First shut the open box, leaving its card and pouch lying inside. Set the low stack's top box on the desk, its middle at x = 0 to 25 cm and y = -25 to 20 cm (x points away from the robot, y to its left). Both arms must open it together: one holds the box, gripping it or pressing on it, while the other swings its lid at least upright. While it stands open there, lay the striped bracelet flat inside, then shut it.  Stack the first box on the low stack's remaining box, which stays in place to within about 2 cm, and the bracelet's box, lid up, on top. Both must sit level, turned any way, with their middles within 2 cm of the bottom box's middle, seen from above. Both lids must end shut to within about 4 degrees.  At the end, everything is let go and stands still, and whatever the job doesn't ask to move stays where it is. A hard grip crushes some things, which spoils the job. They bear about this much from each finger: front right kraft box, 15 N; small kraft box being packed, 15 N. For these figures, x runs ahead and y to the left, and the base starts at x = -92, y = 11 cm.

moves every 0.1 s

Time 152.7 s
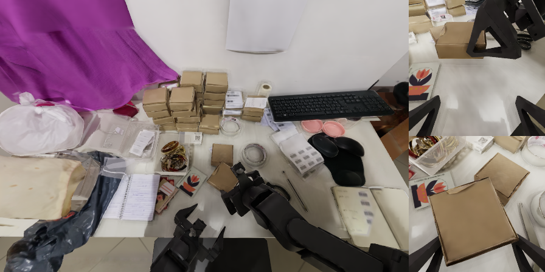C559 R523644290462574556582499557084e608596227 L507648267555543571579501439098e443595172

R501513472e500501475
R503512478
R504508488
R503510490
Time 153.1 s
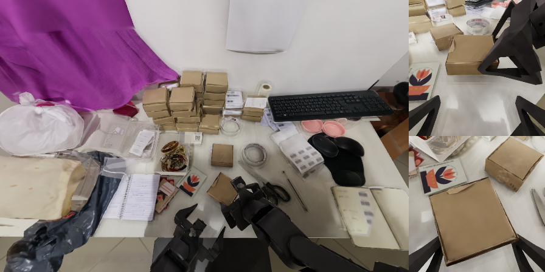C559 R523648281460573555582500558084e608596220 L507648267555543571579501439098e443595172

R502511491
R501512491
R500509492
R500509492
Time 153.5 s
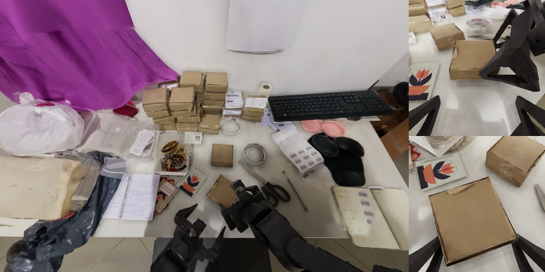C559 R523650281461573556582500557084e608597219 L507648267555543571579501439098e443595172

R500510491
R500509491
R500508492
R500507494
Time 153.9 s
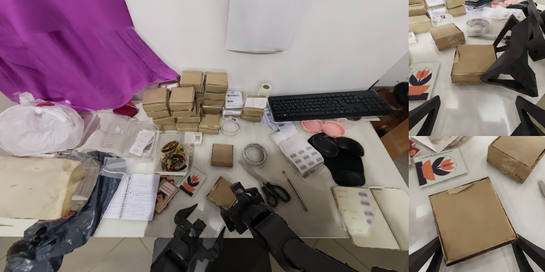C559 R523653280461573556582500557084e607597219 L507648267555543571579501439098e443595172

R501506494
R501504494
R500503494
R500502494
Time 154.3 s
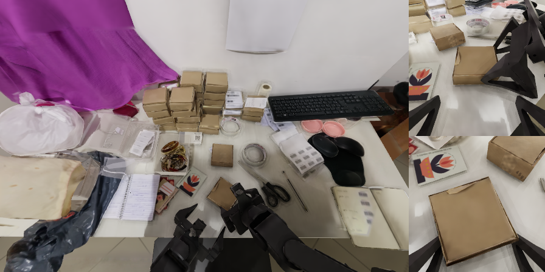C559 R523653279461574556582500557084e607597219 L507648267555543571579501439098e443595172

R500502496
R500501498
hold
hold
R501500498500500500516
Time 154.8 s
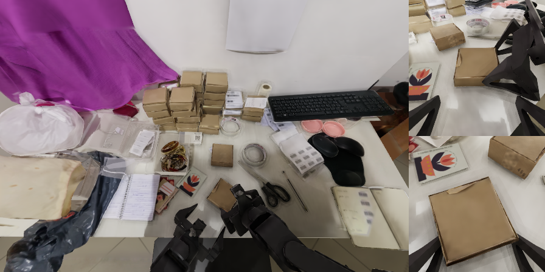C559 R523654278461574555582500557086e607597218 L507648267555543571579501439098e443595172

R502500497500500500516
R507498490500500500510
R510496482
R511494478494498496500
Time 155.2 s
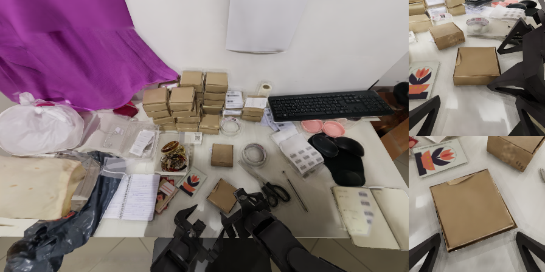C559 R525654276462574556583500556098e608596216 L507648266555544571579501439098e443595172

R510492482489497492500
R507486496491496493500
R507485503492496493500
R510488510494497494500 L508508511
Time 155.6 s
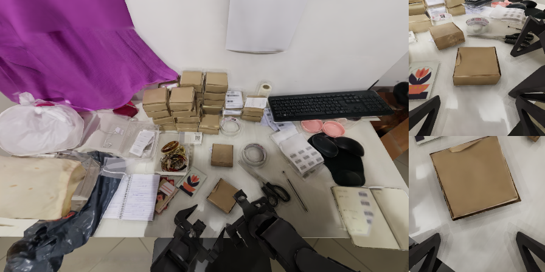C559 R529654268471588539581500559098e611595217 L507648266555544571579501439098e443595172

R509491514495497495500 L514515520500501500500
R510494514495498495500 L518518524
R507494514498499497500 L513514517
R510496515497498496500 L510511507
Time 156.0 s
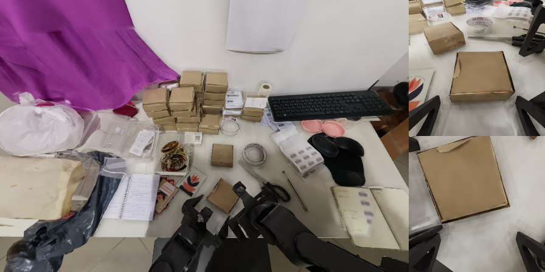C559 R532653271476593528578501562098e611594224 L512653275555543571579501438098e447600180

R513498516494498494500 L508508504
R515497522496499493500 L508505503
R511499517499499496500 L506503503e498504509
R510500513498499497500 L504502502e496503507
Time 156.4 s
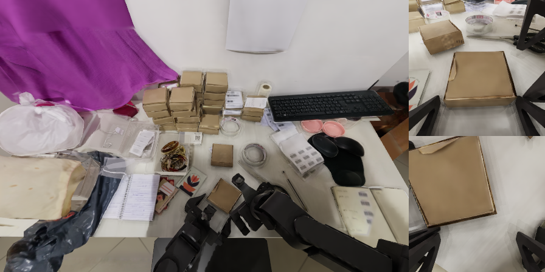C559 R534652274481596522577501564098e611594229 L513654276555543572579502439098e448601182

R511501510496500496500 L504502499
R511499515499500496500
R510499514498500497500
R510499513498500496500
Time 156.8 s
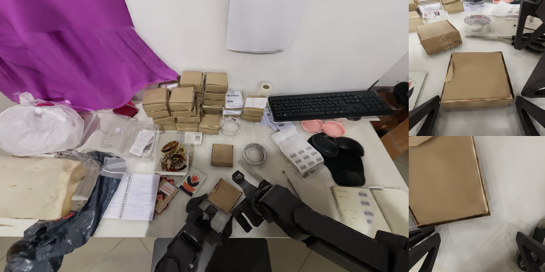C559 R536653275484598515576502565098e612593232 L514654276555544571579501438098e448602183

R511499515499500496500
R508498513
R506498510
R505498508
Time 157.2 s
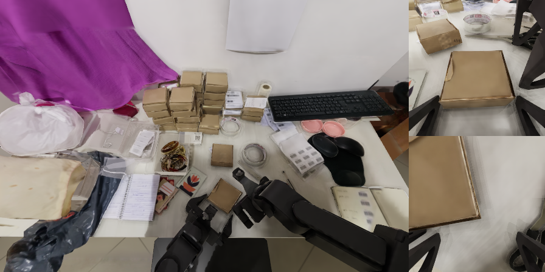C559 R537654277487598513575502566098e612593235 L514655276555544571579501438098e447602183

R505498507
R505498507
R505498508
R505498506
R504499503
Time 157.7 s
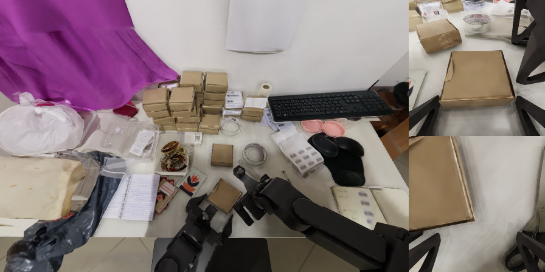C559 R538653279487598514576501566098e612593235 L514655276555544571579501438098e447602183

R503500501
hold
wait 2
L500500501500501499495
L501499502500501499495
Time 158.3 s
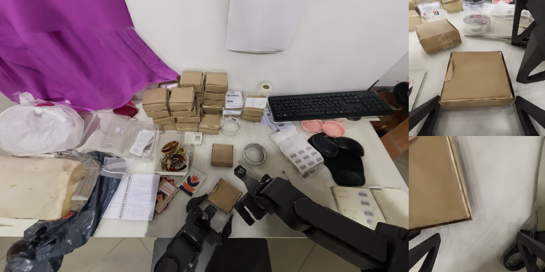C559 R539653279487598514576500565098e612592235 L514655276556543571578500438096e447602184

L500500502501500501495
L501499500500500500495
L502500498500500500495
L501499499500500500495
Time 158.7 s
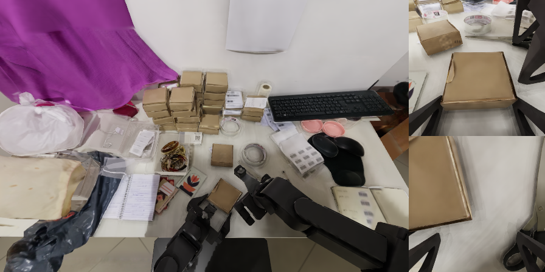C559 R539653279487598514576500565098e612592235 L514655277556543571578501438088e447602184

L502500498500500500495
L501499499500500500495
L501500499500501500495
L500499501500500500495
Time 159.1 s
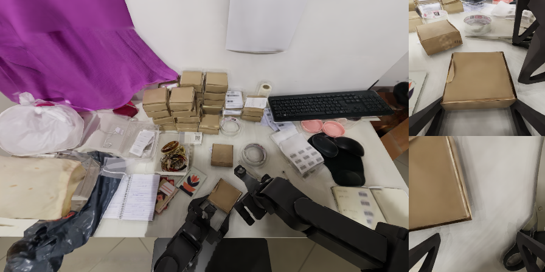C559 R539653279487598514576500565098e612592235 L514655276556543571578501438081e447602184

L501499500500500500495
hold
R498500501499500499500
R496500503
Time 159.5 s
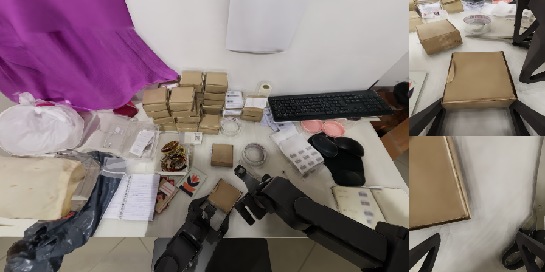C559 R539653279489598513576500565098e612592235 L514655276556543571578501438079e447602184

R493500505
R493500502
R490500501
R488500501
